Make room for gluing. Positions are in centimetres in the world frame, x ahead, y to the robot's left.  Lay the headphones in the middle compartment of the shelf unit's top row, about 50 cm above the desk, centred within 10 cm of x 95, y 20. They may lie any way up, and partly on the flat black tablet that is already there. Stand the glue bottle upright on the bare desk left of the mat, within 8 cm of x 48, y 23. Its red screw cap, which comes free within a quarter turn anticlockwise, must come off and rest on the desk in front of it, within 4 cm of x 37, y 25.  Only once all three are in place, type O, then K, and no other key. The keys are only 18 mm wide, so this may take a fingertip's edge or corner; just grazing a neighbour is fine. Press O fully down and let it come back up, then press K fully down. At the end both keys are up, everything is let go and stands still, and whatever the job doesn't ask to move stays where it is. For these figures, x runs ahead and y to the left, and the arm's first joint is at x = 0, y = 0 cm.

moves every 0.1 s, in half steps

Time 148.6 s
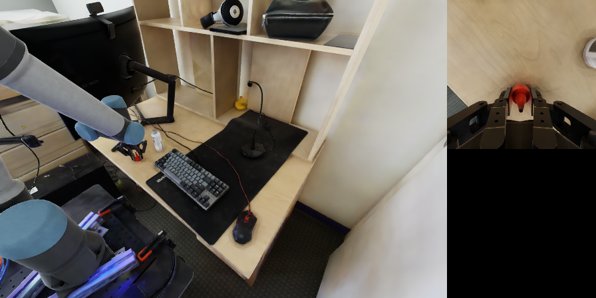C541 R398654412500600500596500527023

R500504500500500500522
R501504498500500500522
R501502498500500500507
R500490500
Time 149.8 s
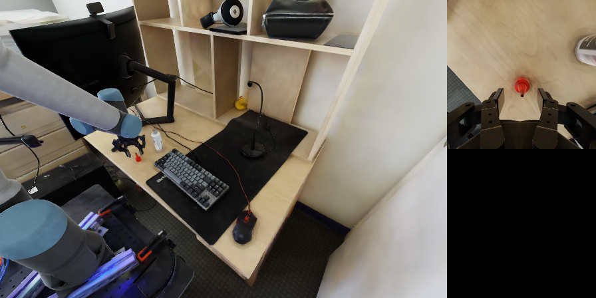C541 R398646411500600499596500527045

R502454505
R502456505
R502454505502500501460
R502450505502500501460
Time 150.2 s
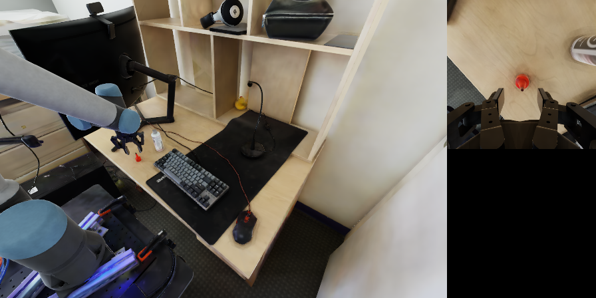C541 R398642411500600499596500527045

R502446505503500499460
R502452505
R502462505503500499464
R502472505503500499478
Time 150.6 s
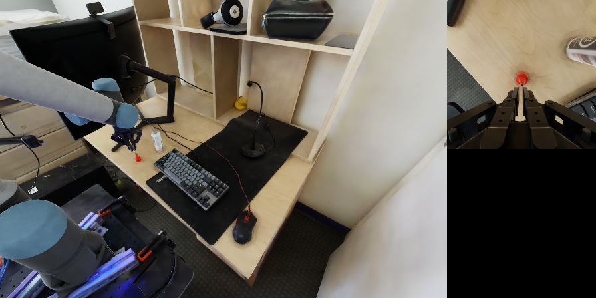C541 R398637411500600499596500527006

R502480505502500501493
R502486505502500501495
R502488505
R502490505
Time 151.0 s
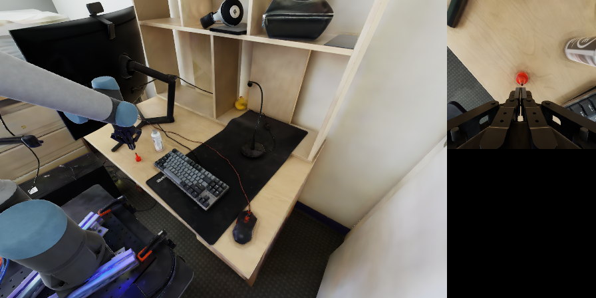C541 R398636411500600500596500527001

R503494503
R501496503
hold
hold
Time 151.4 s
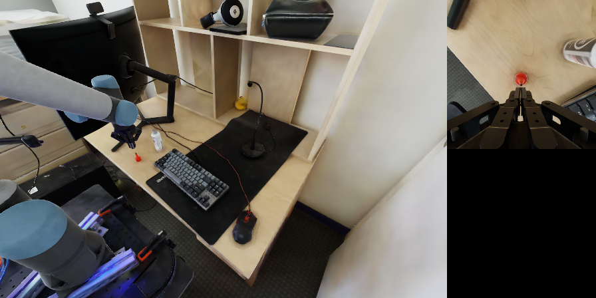C541 R398635412500600500596500527001

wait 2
R513504498497506501499
R546510495492518504499
R597516489486538510499
R653522475477560517499
R704526457470580526499
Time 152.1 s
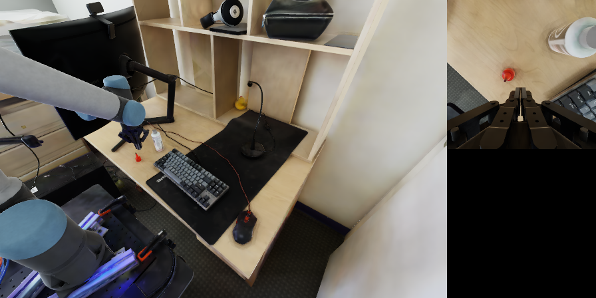C541 R408636411496600496599505514001

R742528432465596532499
R695522439474580527499
R707520418472586531499
R708516397474592533499
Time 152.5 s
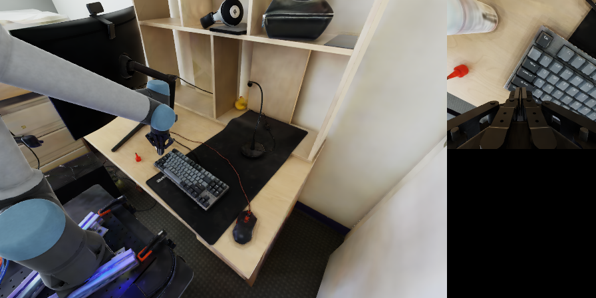C541 R435638403481597488596516477001

R712514377472598537499
R704512366474596539499
R674508372479586537499
R630506395484566528499
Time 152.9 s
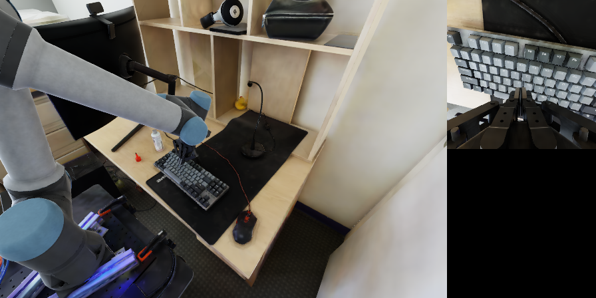C541 R459639389462592489576525440001

R583506427491544520499
R547504457494526511499
R523504476497514508499
R510504489499508504499
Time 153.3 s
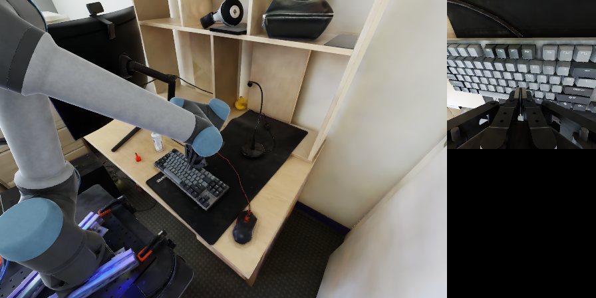C541 R467640382455589492566527430001

R504504495
R501504498
R500504500
hold
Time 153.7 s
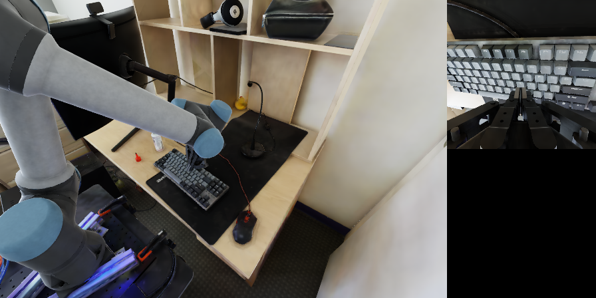C541 R467640381454589493564527428001

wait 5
R498504499
R497510501
R497514501
R497516501
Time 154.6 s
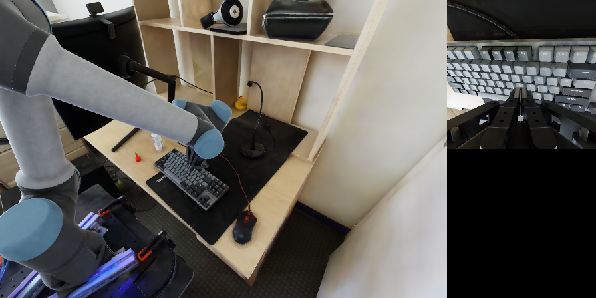C541 R468641382454589493564527428001

R496518501
R496518499
R494516498
R494514498
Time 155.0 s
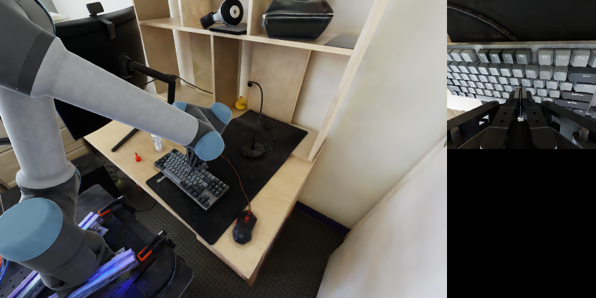C541 R468643382455589493564527428001

R494512498
R496512499
R496512499
R496512499
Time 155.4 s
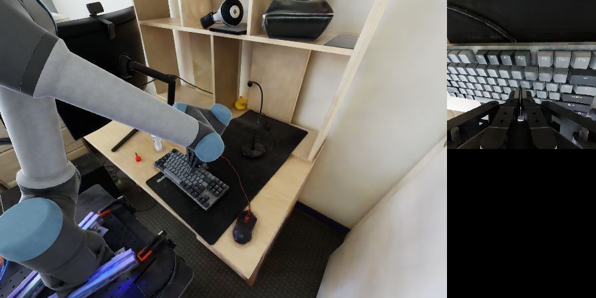C541 R468643382455589493564527428001

R494512498
R494512498
R494512498
R494510498
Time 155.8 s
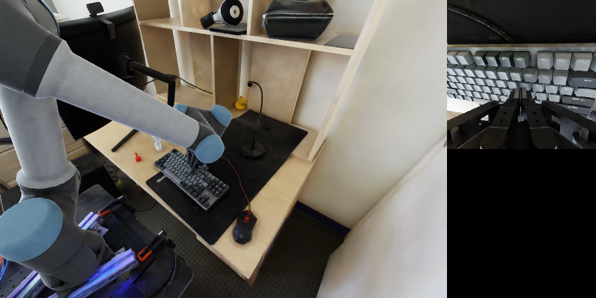C541 R468645382455589493564527428001

R494510498
R496510499
R496512499
R496512499
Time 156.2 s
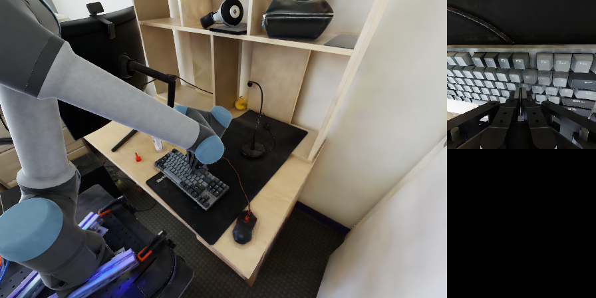C541 R468645382455589493564527428001

R494510498
R494508498
R494506498
R494506498
R494504498
R494504498
R494504498
R494504498
R494504498
R494504498
R494504498
R494504498
R494504498
R494504498
R494492498
R494480498
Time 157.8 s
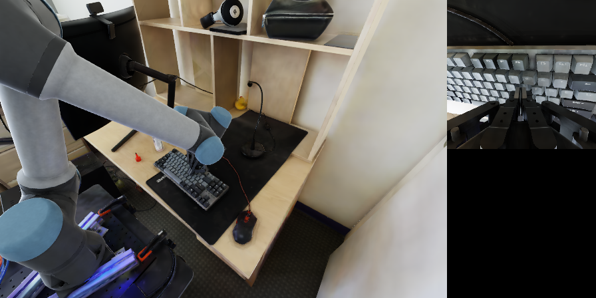C541 R468646382455589493564527428001

R494480498
R490478499
R486478497
R482484498
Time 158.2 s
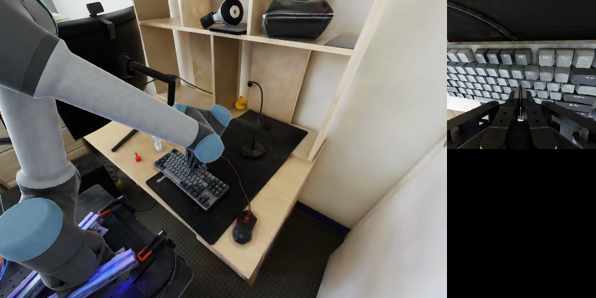C541 R467644382454589493564527428001

R476488496
R474492495
R474496495
R474498495
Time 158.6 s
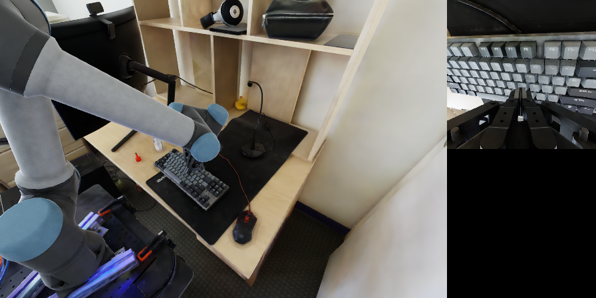C541 R464643381454589493564527428001

R478498497
R482502496
R486504497
R488508498
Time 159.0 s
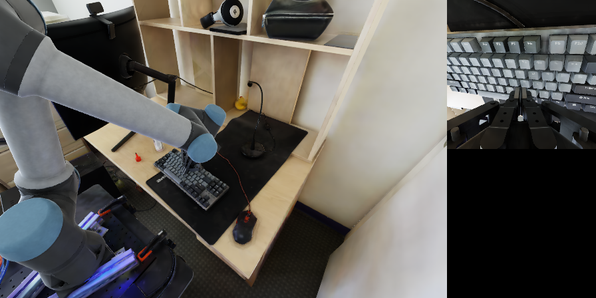C541 R462643381454589493564527428001

R490508499
R492506497
R494508498
R494508498
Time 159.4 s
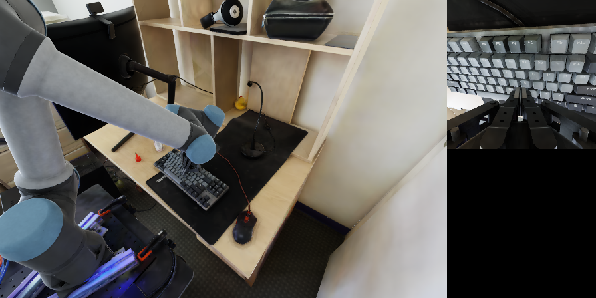C541 R462644381454589493564527428001

R496508499
R496510499
R496510499
R496510499
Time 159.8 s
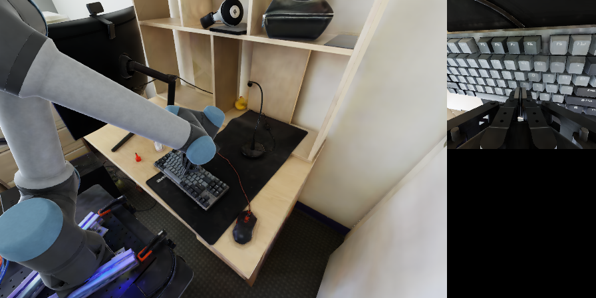C541 R462645381455589493564527428001

R494512498
R494512498
R494512498
R494512498
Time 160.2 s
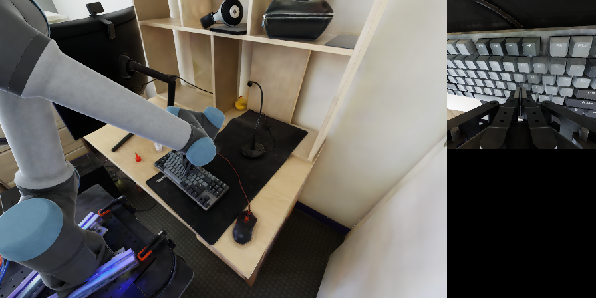C541 R462646381455589493564527428001

R494510498
R494510498
R496508499
R496508499
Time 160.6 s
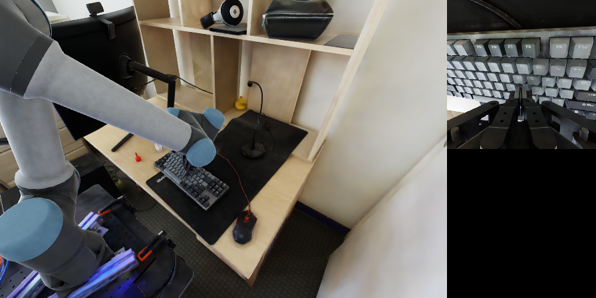C541 R462647381455589493564527428001

R496506499
R496506499
R496506499
R496506499
R496506499
R496506499
R494506498
R496506499
R496506499
R496506499
R496506499
R494506498
R496494499
R496482499
R494470498
R496460499
R498460499
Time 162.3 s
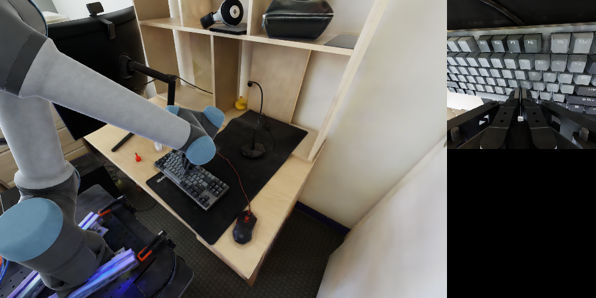C541 R461644380454588493564527428001

R500456500500498500540
R500454500500498500540
R500450500501498498540
R500448500501500498540
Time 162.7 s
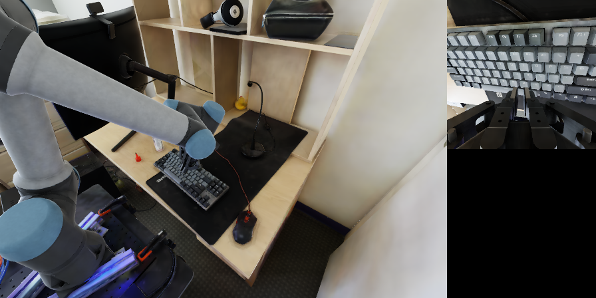C541 R461639380454588492564528429017

R500446500501500498540
R500446500501500498540
R500446500500500500540
R500446500500500500540
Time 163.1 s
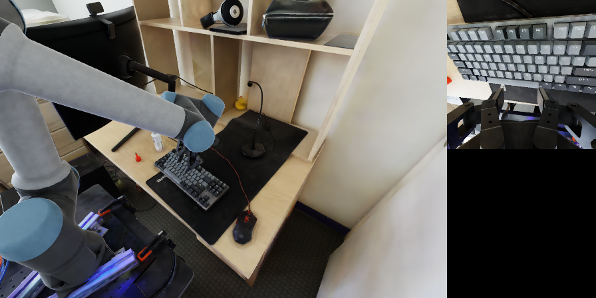C541 R461633380454588493564527429051

R500458500500500500539
R500470500501500498528
R500480500501500498513
R500488500501500498505
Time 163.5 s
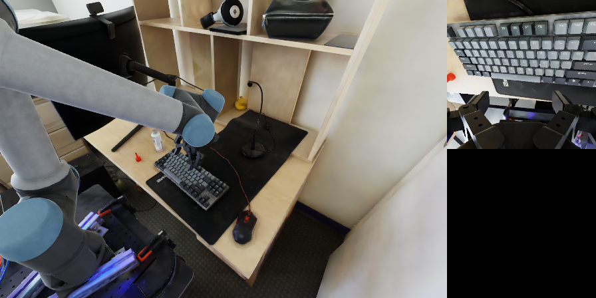C541 R461630380454588492564527428084

R502492501
R502494501
R502496501
hold
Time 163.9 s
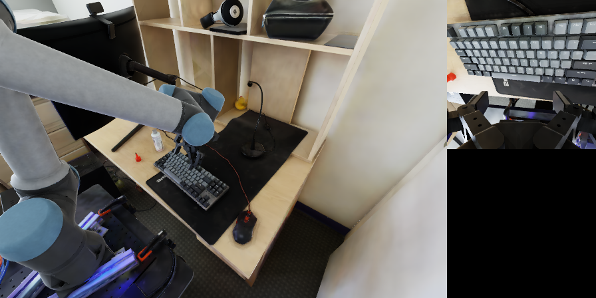C541 R461629380454589493564527429085

hold
hold
hold
hold
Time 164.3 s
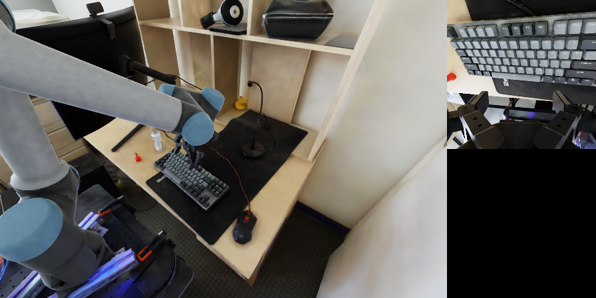C541 R461629380454589493564527429085

hold
hold
hold
hold
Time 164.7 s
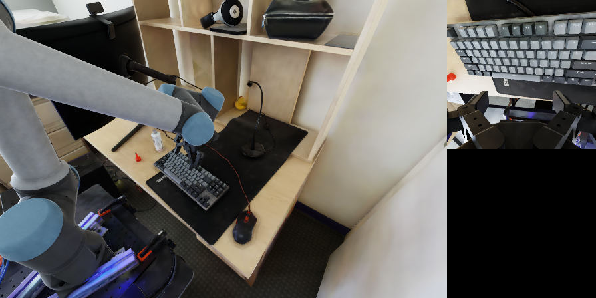C541 R461629380454589493564527429085

hold
hold
hold
hold
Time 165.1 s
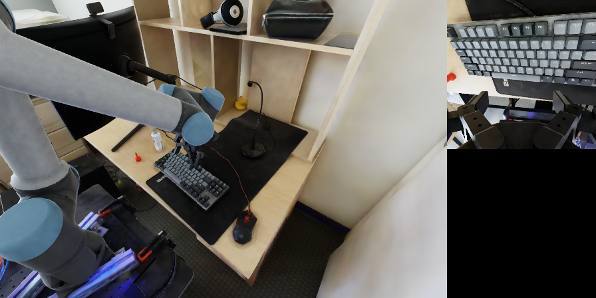C541 R461629380455589493564527429085

done
